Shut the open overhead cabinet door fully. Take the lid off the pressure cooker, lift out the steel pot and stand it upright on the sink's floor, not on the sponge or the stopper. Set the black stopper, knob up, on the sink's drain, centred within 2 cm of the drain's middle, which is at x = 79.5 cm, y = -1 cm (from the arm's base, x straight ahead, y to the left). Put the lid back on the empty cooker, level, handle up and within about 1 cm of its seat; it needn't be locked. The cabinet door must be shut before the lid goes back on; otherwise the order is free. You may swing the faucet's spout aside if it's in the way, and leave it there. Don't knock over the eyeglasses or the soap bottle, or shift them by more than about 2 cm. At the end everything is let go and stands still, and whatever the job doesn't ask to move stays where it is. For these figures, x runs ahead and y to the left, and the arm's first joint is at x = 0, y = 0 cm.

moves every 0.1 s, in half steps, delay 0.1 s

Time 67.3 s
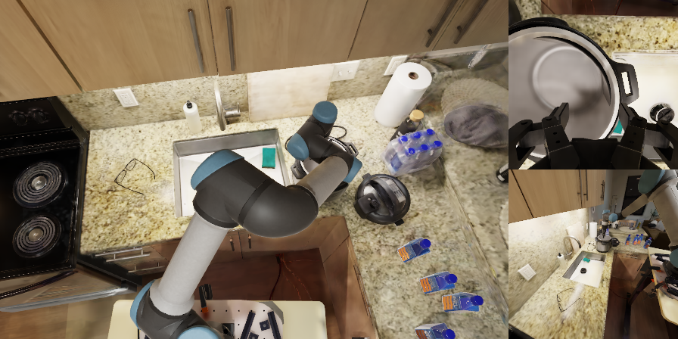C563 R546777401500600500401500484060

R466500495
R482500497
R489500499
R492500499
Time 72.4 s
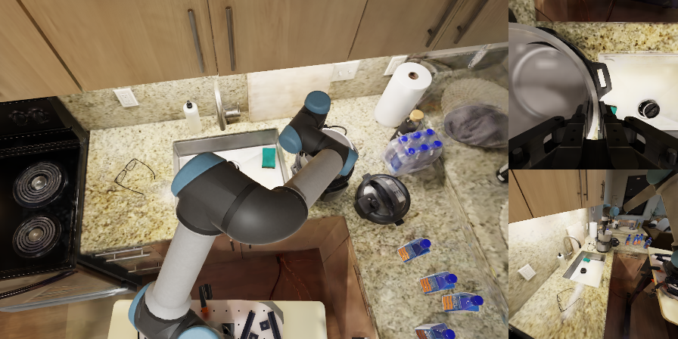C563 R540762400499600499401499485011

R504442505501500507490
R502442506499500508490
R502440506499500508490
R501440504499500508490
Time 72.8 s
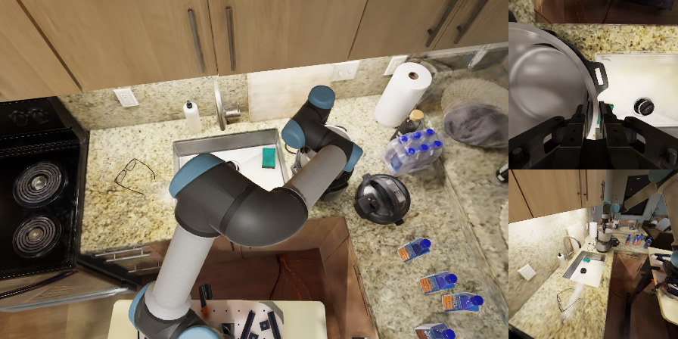C563 R540757400495600498401495485012

R503450503501500507490
R503450503501500513490
R503450503500500518490
R503446503498500523490
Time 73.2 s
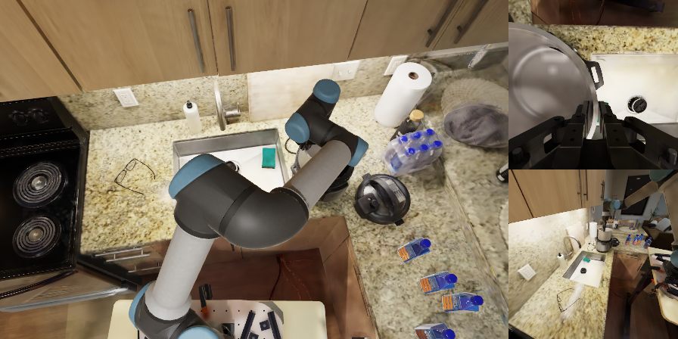C563 R540751400490600498402490485011

R503446503498500525490
R504446502498500528490
R504446502497500530490
R504446502496500532490
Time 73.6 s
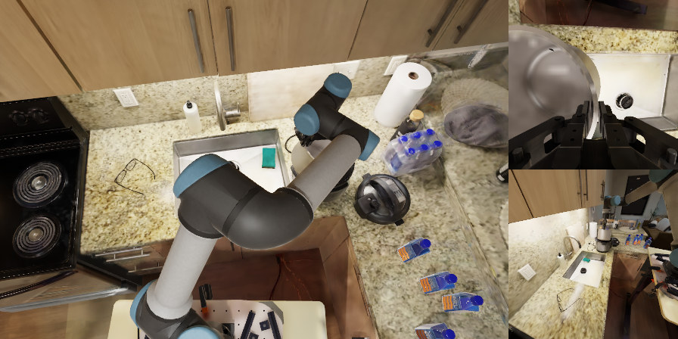C563 R539745400479598496403479485011

R504450502497500530490
R505450503497502530490
R505450503497502527490
R505448503497502527490
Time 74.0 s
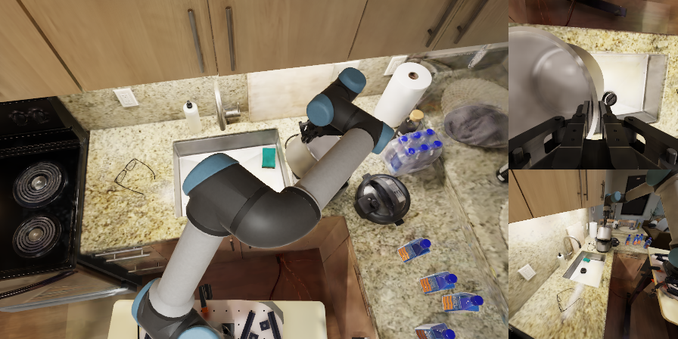C563 R539739400467594494407466486011

R507448502497500527490
R507454502497500524490
R506454500498500523490
R506454500498500523490
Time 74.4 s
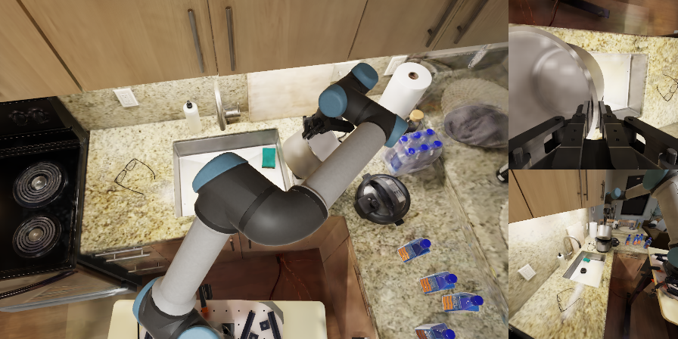C563 R539733400456590492411456487011

R504452502498500523490
R504450502498500523490
R505450503498500523490
R507458502497502518490
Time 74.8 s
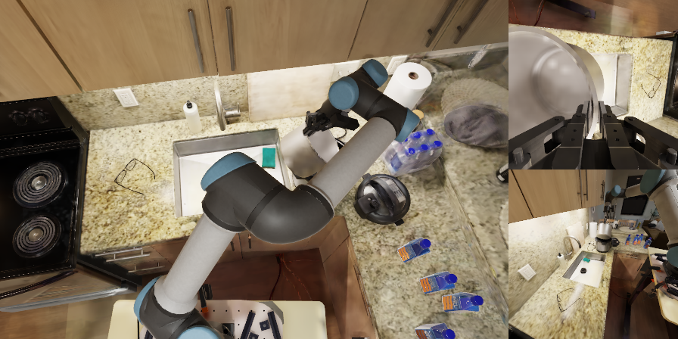C563 R539728400448585491416447487011

R507470502499502511490
R507482502501502507490
R507490502
R507496502
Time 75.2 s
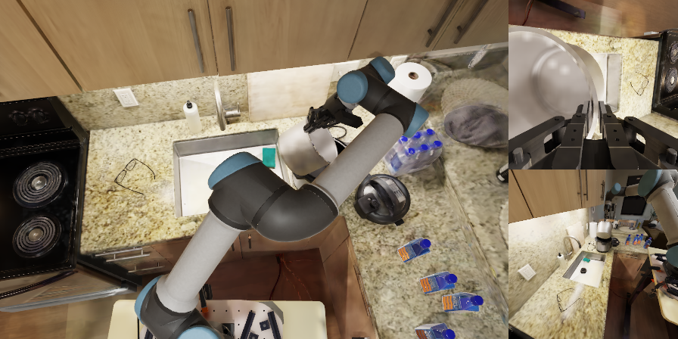C563 R539724400443582491419443488011

R507498502
R506500500
R506500500
hold
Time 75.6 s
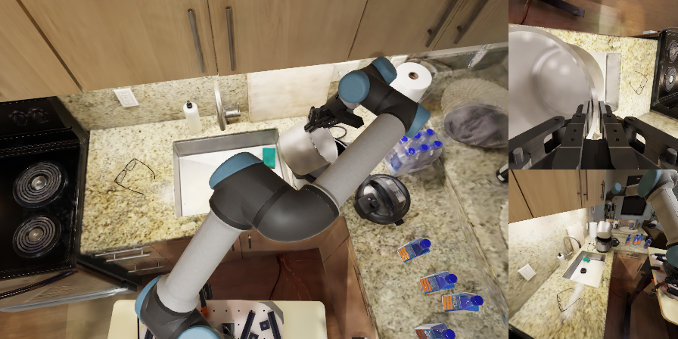C563 R539724400443582492419442488011

hold
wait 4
R483502504
R445502513
R389506525
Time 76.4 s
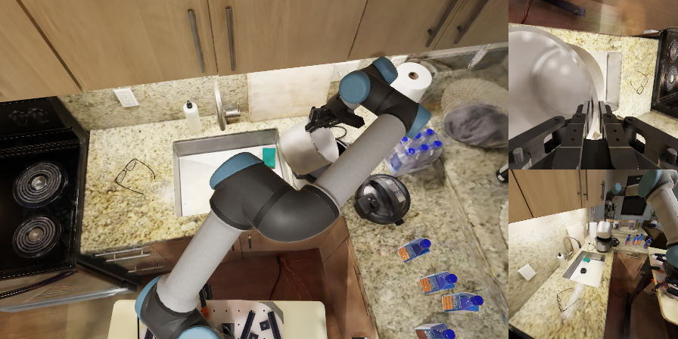C563 R539724401443582492419443488011

R325506534
R271510533
R236512523
R285510512
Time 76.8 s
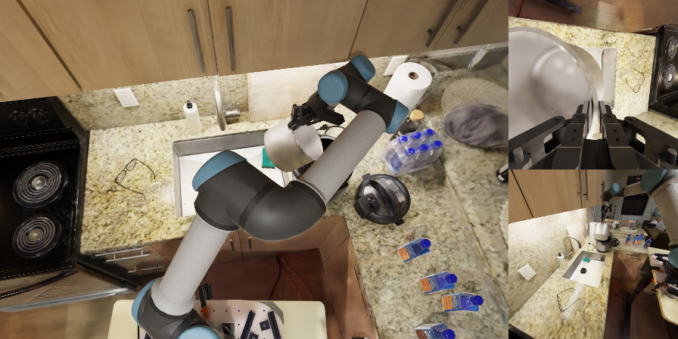C563 R518726405443582492419443488011

R289510498
R309510489
R340508483
R383504485
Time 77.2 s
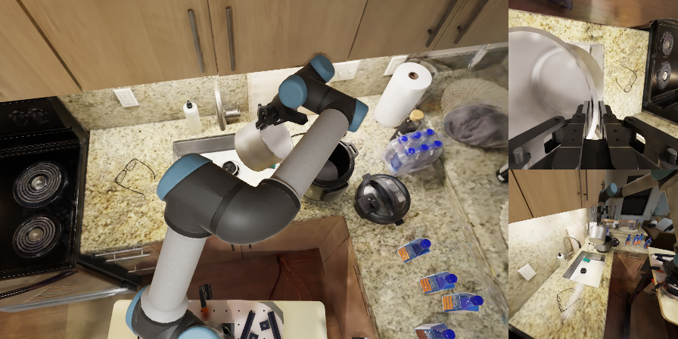C563 R494728405443582492419443488011

R427502489
R459500493
R478498496
R486496496
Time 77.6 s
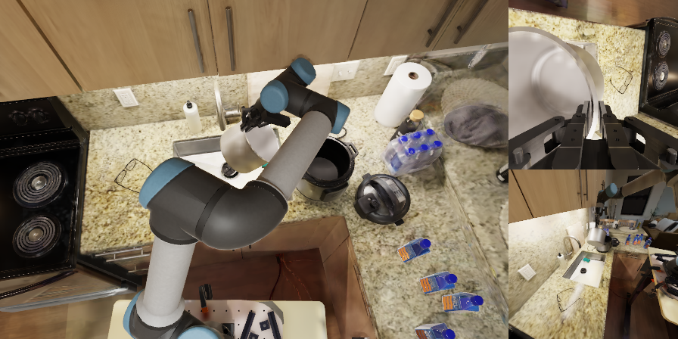C563 R486728404443582492419443488011

R490496498
R493496498
R496498498
hold
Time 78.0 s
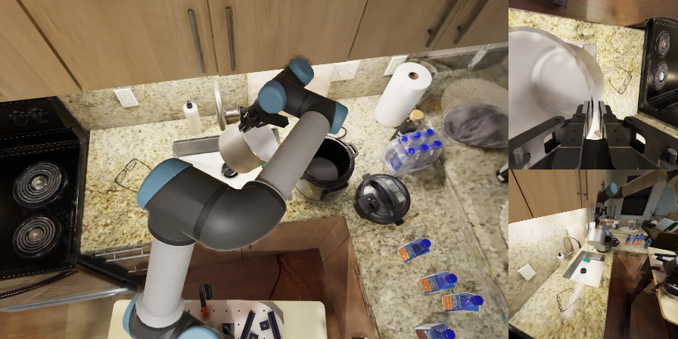C563 R484728404443582492419443488011

hold
R500514506
R495554515
R485614529
R473686539
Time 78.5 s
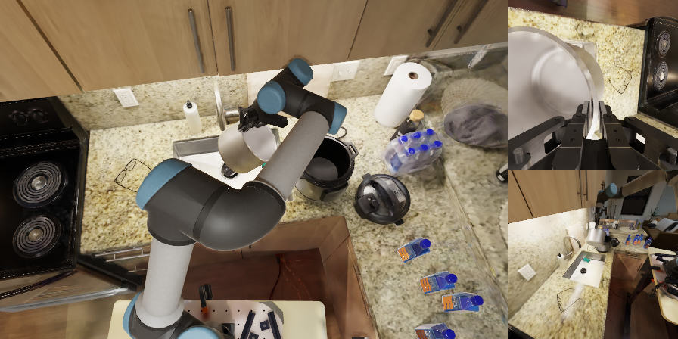C563 R484731404443582492419443487011

R456752541
R461714531
R446748523
R431772510
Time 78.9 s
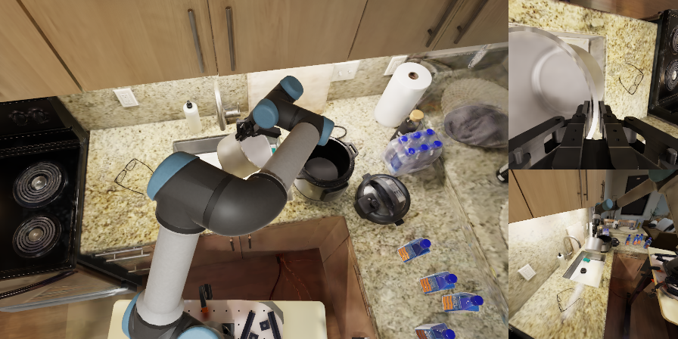C563 R479756409443582492419443487011

R442722503
R429744488
R419748475
R435696474
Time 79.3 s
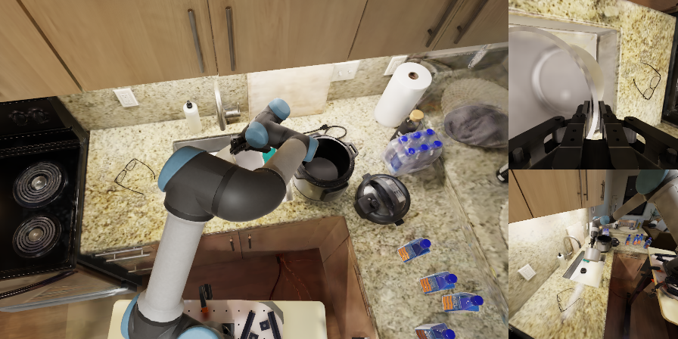C563 R472785410443582492419443487011

R430694465
R436672460
R446642462
R461602470
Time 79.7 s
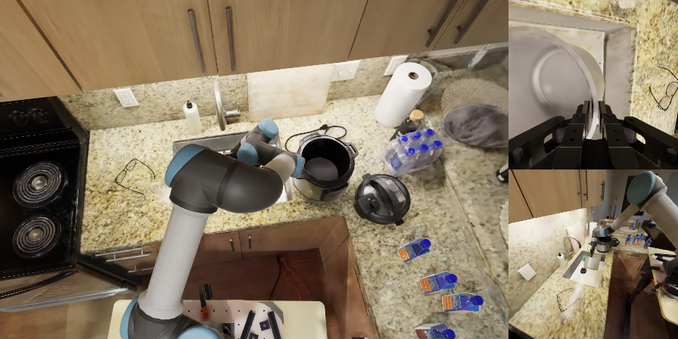C563 R463807406443582492419443487011

R474566480
R487538488
R493522492
R498514494
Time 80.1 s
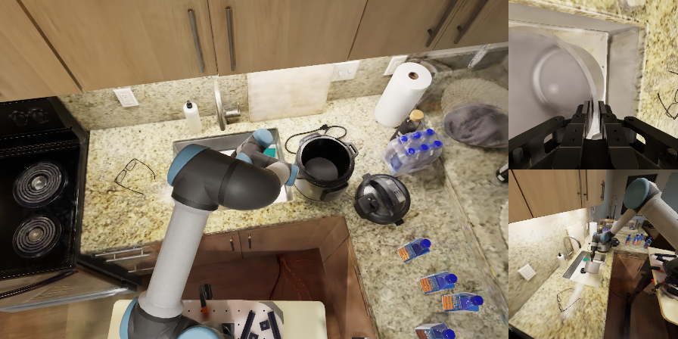C563 R461814404443582492419443487011

R499512496
R499510496
R500506497
hold
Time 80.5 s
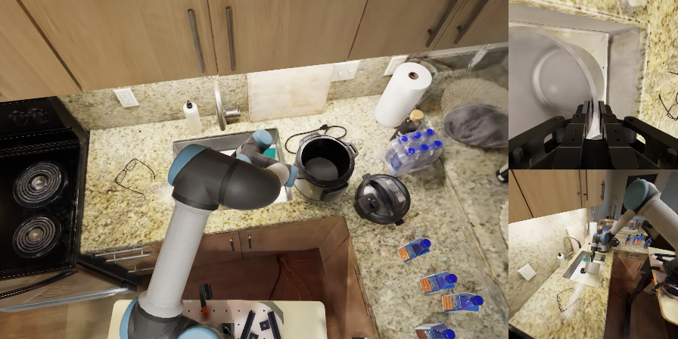C563 R460815404443582492419443488011

hold
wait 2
R492506499500500494490
R483514499501500489490
R473520497502500485490
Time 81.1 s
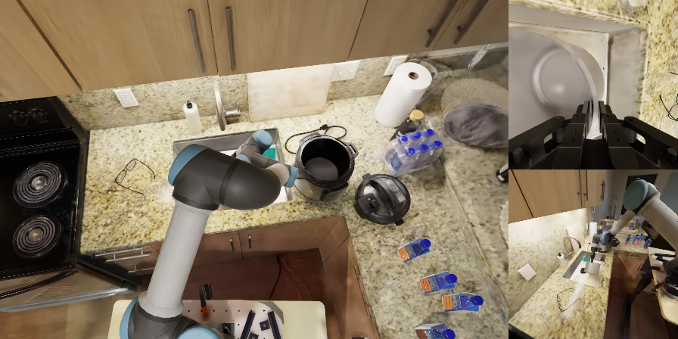C563 R460816403444582492419443488011

R468526496503500482490
R470524497503498482490
R466520495501498480490
R464518495503500479490
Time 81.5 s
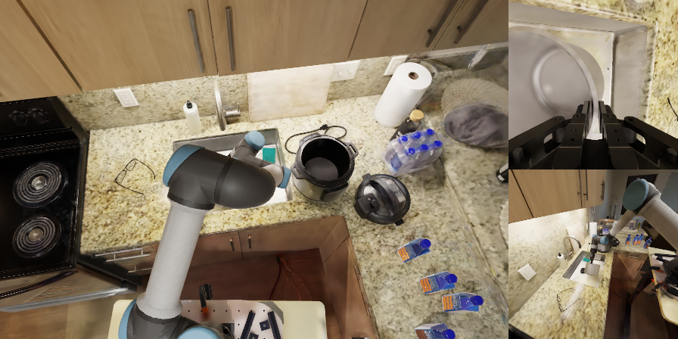C563 R456819403450586493415449487011

R459516493503500476490
R457514493505500475490
R456510496505500472490
R456510496505500472490
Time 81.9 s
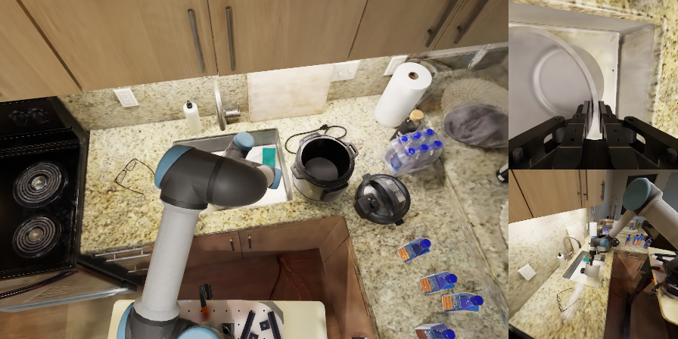C563 R451821402458591493410458487011

R458512494505500472490
R458512494505500472490
R458514494505500472490
R458514494505500472490
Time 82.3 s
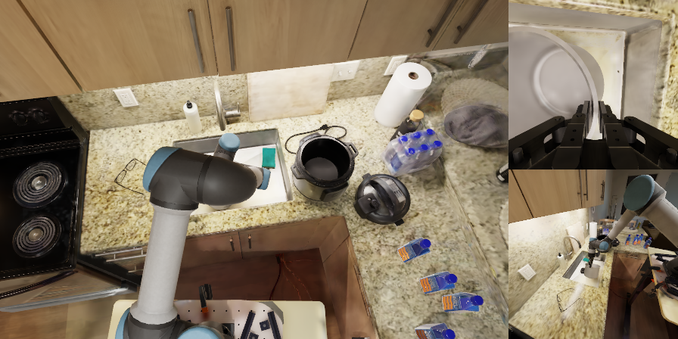C563 R446823401469595495406469486011

R459516496505500472490
R459518496505500472490
R459520496505500472490
R459522496505500472490
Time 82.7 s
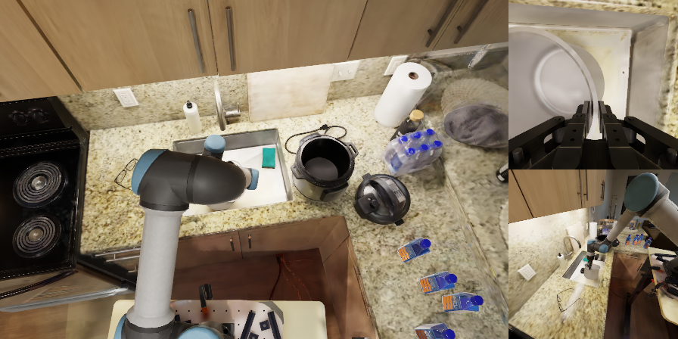C563 R441825401480598497403480486011

R461524495505500472490
R461526495505500475490
R462528493504500480490
R462530493504500483490
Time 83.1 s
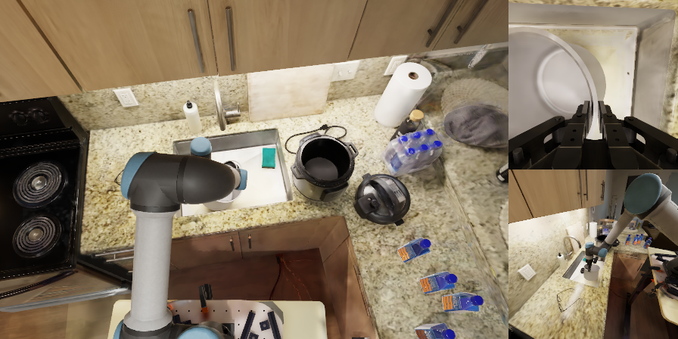C563 R436828400491600498402491485011

R462532493502500485490
R464532495502500485490
R465530496502500487490
R468532496502500490490
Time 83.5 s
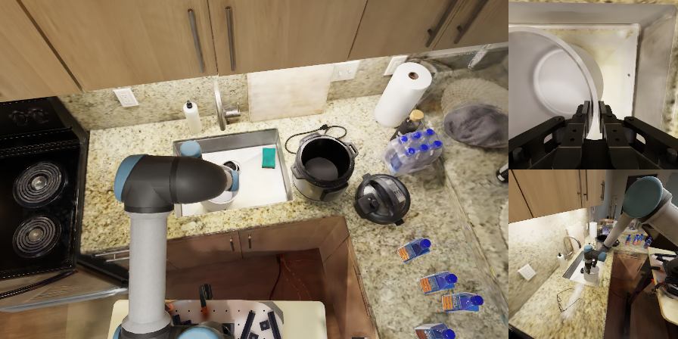C563 R432832399497600499401497485011

R469532498502500493490
R472534498
R473532500
R476530500
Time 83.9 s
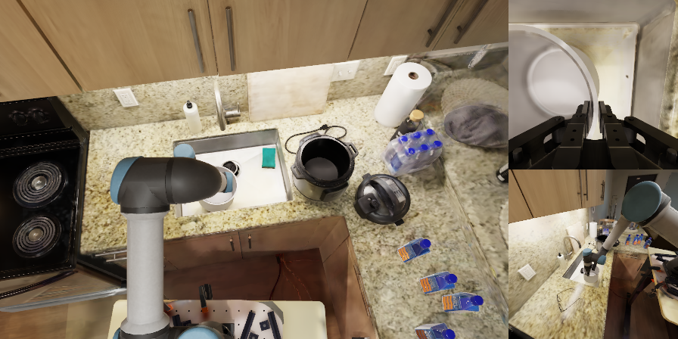C563 R428835398499600500401499485011

R477528498
R480526499
R482522500
R484518500
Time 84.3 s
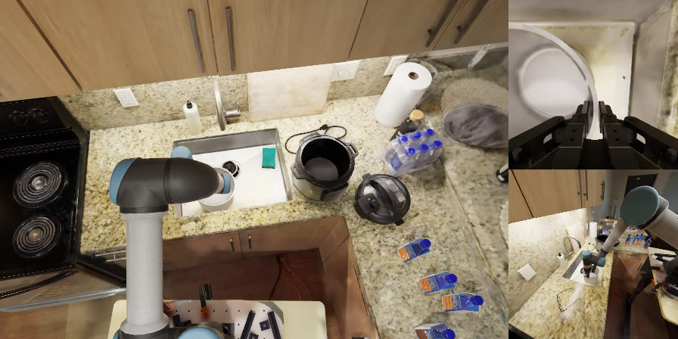C563 R425839398500600500401500485011

R490512501
R494508502
R497504503
hold
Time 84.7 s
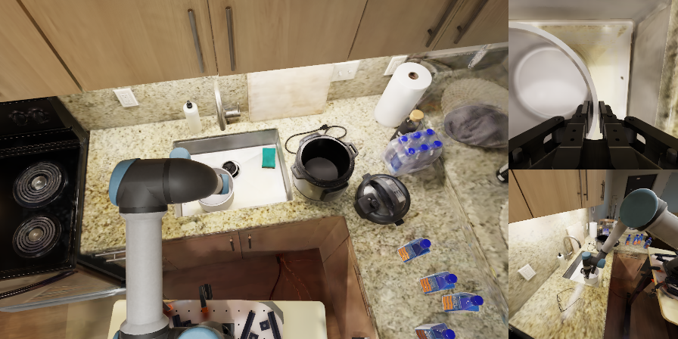C563 R424840398500600500401500485011

R498502501500498500540
R498502501500498500540
R500502500500498500540
R500502500500500500540
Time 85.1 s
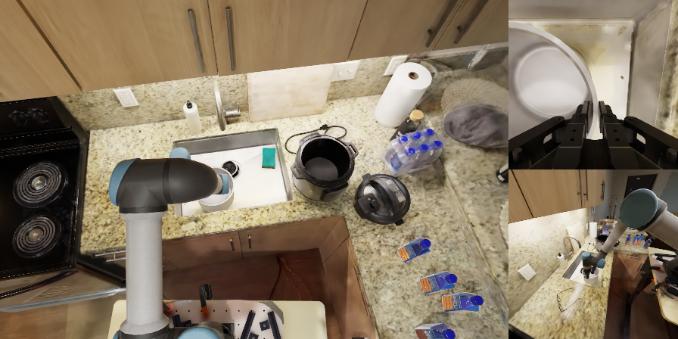C563 R424840398500600500401500485020

R500502500500500500533
R500500500500500500518
hold
hold
